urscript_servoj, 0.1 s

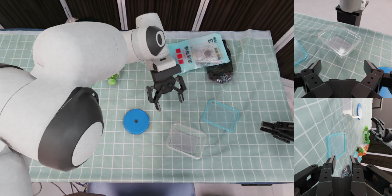R joints -24 28 -28 -127 61 93 63, 392 -443 102, 33 83 -45, 16 42 89, 29. L joints -16 38 -7 -97 -32 97 100, 439 -80 108, -68 -36 -64, -46 89 0, 85. Camera 175 -4 837, 36 2 -93, 10 -99 2
servoj([-0.4170, 0.4948, -0.4902, -2.2133, 1.0653, 1.6178, 1.1047]) # right
rq_move(167) # right
servoj([-0.2791, 0.6682, -0.1221, -1.6909, -0.5655, 1.6990, 1.7451]) # left
rq_move(1) # left

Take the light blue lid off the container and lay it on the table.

servoj([-0.4250, 0.4946, -0.4925, -2.2155, 1.0460, 1.5932, 1.1074]) # right
rq_move(166) # right
